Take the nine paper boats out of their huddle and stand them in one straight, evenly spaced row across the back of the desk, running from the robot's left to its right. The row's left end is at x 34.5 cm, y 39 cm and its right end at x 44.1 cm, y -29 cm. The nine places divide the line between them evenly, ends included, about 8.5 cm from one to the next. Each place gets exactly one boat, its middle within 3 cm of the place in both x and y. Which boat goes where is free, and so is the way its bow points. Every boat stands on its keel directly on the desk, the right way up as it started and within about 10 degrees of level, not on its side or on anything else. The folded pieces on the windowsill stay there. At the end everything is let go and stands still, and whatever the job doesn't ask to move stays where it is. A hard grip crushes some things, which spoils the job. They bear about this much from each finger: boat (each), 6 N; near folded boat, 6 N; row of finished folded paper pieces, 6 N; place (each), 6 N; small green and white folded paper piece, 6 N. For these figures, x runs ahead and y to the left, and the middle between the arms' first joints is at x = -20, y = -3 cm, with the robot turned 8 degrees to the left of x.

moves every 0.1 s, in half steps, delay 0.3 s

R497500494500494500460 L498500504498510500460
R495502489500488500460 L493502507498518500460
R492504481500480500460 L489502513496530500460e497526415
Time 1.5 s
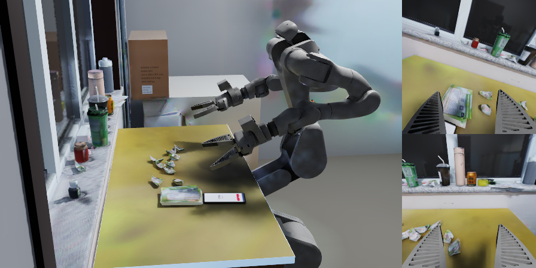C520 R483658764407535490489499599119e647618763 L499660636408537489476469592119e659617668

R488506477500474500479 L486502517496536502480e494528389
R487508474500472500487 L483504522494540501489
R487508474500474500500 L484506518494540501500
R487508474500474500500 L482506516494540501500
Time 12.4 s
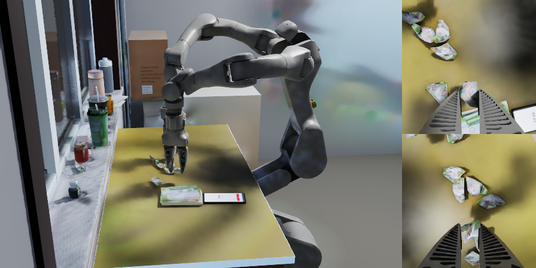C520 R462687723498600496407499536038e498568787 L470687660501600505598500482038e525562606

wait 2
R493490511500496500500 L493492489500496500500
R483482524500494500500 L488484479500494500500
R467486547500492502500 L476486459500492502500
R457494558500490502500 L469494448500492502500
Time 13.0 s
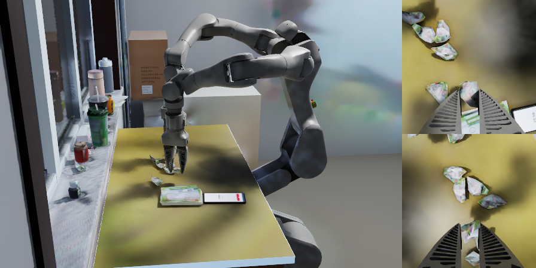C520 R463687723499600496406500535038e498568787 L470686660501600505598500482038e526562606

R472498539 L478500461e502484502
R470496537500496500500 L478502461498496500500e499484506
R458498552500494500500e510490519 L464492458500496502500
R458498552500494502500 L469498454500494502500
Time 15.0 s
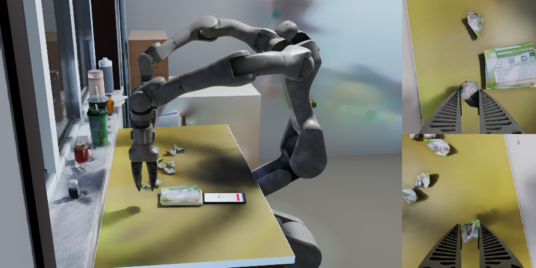C520 R427684772499600495400499509038e504571802 L445684614499600505600501503038e523562610

R492510519 L495508489e488502519
R495512513502498498500 L496510496e488498519
R497516510502496498500 L488504497500500502500
R497516506 L492508497
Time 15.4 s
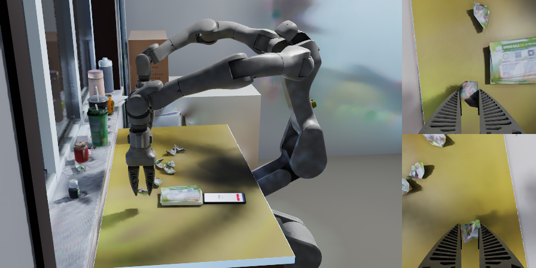C520 R424685778499600495400499506038e504575801 L443686610500600505600500506038e521564612

R497516506500496500500 L498514496
R497514506 L498514498500498500500
R497514506 L498514498
R497512506 L498510498e490500515
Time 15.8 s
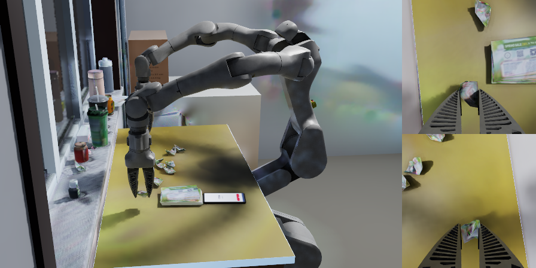C520 R423687779500600495400500504038e503577800 L442687609499600505600500507038e519564614

R499508506 L498506500e493496513
R500504504 L490496501
R498502504 L492498501
hold
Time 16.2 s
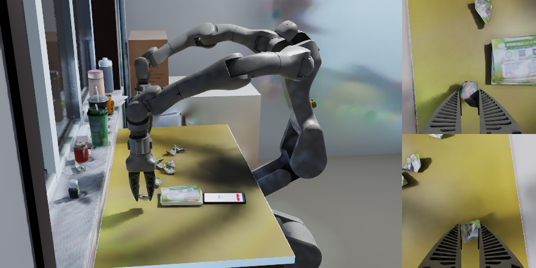C520 R423689779500600495400500503038e503578800 L443690609500600506600499508038e518566615

R500502504
hold
hold
hold
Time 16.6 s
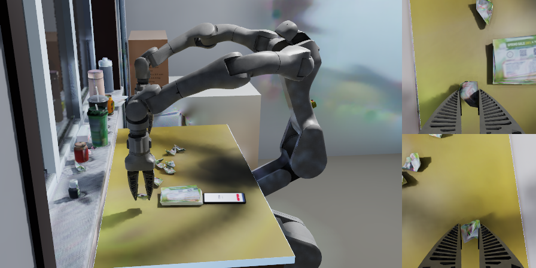C520 R423689780500600495400500503038e503579800 L442689609500600505600500508038e518565616

hold
R500516500 L500516500
R500530500 L500526500
R500532500 L502530500
R500520498 L502518500
R498514498 L502516500
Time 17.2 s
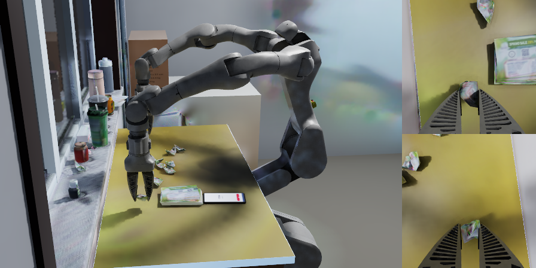C520 R423691780500600495400500503038e503580800 L442691609499600505600500508038e517566616

R496514500 L500516500
R498514500 L500516502
R498514498 L500512502
R496512498 L500512502
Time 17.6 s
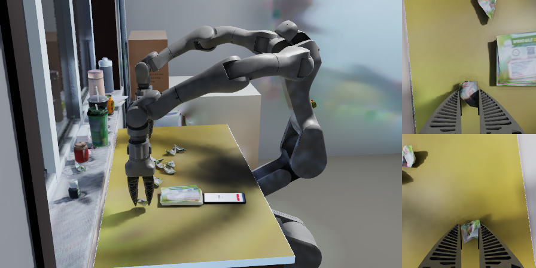C520 R423696780500600496400500503038e503582799 L442695609499600505600500508038e517569617

R496508498 L500510500
R498508498 L502508500e493500513
R498508498 L500508502e493500513
R498506498500500500516 L494498501498500502517
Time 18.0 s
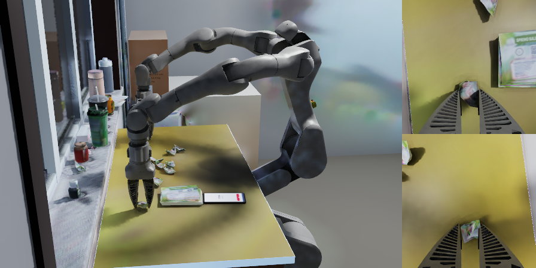C520 R423698780500600496400500503038e502584798 L442697609499600505600500508038e516570618

R496502498500500500516 L498500500498500500517
R498500498498500500510 L500500496500500500510
L501500494
L502500496
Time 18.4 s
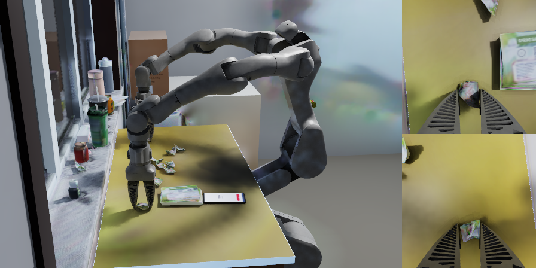C520 R423699780500600496400500503047e502585798 L442699610499600506600500508049e515571619

hold
hold
hold
hold
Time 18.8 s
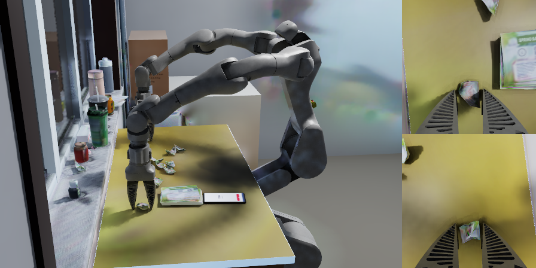C520 R423700780500600495400500503052e502585798 L442699609499600506600501508054e515570619

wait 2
R500480500 L500484500
R500458500 L500466500
R499436490502494502500 L500446504
R502424484502490502500 L501436506
R508442461502486502500 L502448522
R512466445502482502500 L504462537
R516480443502480500500 L505472543
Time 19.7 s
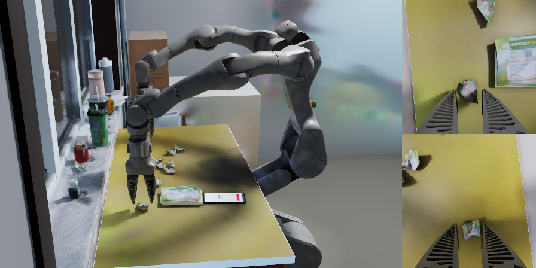C520 R424691778500600495400500500052e503580799 L442692610499600506600500508054e517566618

R514488441502482502500 L505484551
R515494433502480502500 L508494557
R518496432502480502500 L509498563
R509496457502488502500 L504498539
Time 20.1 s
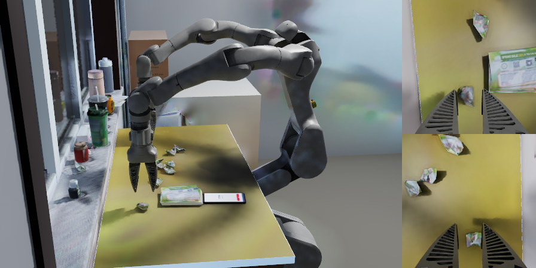C520 R428685767501600495401500489052e503573799 L443685618499600506600500508054e519558617

R509496457502488502500 L504498541
R510496443502484502500 L506500555
R516496429500480500500 L509498567
R509496457500488502500 L506498541
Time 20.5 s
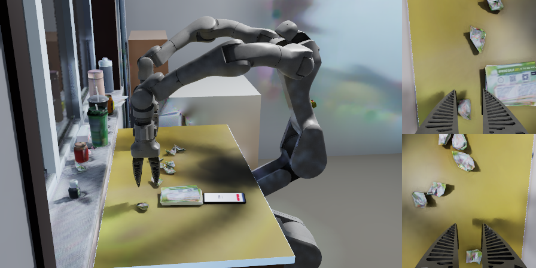C520 R431685756502600495402500478052e501571796 L445684627499600505600500508054e519555619

R511498457502486502500 L504498539
R516500443502482502500 L505500549
R518498430502480502500 L509500561500498500500
R518498430502478500500 L509500561
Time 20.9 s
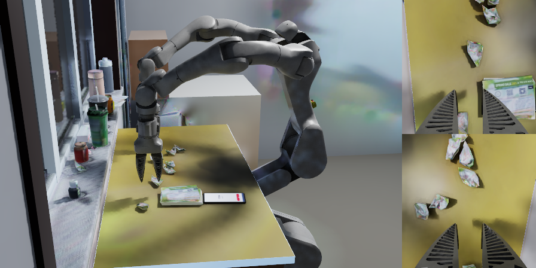C520 R434685745502600495405500468052e500570792 L446684637499600505600500508054e518553621

R518498432502478500500 L510500557
R516502443500480500500 L507500547
R513504453500482502500 L508502539
R512504463502484502500 L506504535
